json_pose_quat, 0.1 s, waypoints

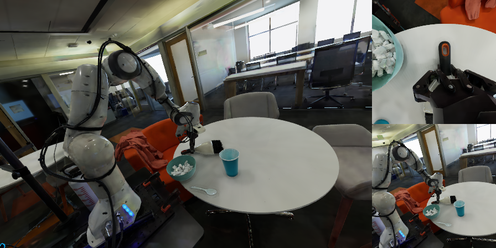R 496 93 19, -18 19 -97, 71 71 1, 37. Camera 48 -582 550, 52 77 -37, 74 -62 -25
{"arm": {"position": [0.496, 0.093, 0.019], "rotation": [0.120, -0.379, -0.916, -0.054], "gripper": 0.037}}

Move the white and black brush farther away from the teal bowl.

{"arm": {"position": [0.495, 0.092, 0.044], "rotation": [0.123, -0.376, -0.917, -0.051], "gripper": 0.000}}
